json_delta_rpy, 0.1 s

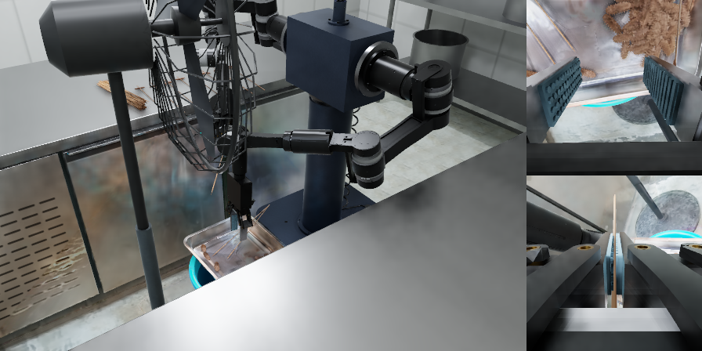R 417 -30 741, 40 68 -61, 31 -73 -61, 1. L 444 89 501, 9 7 -99, 6 100 8, 54. Camera 1024 1099 1522, -46 -69 -56, -83 56 0

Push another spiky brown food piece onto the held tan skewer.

{"right": {"grip": 0.00}, "left": {"position": {"x": 1.5, "y": -3.6, "z": -4.5}, "rotation": {"roll": -0.5, "pitch": -0.3, "yaw": -1.6}, "grip": 0.65}}
